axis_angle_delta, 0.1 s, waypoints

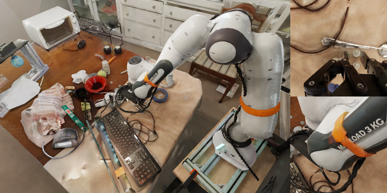R 518 197 34, -3 1 -100, 99 16 -2, 30. Camera 37 560 888, 45 -40 -80, -66 -75 0

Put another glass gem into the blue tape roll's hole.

position: 1.0 0.0 -1.8; rotation: -0.48 -0.82 0.33 1.6; gripper: 3.0
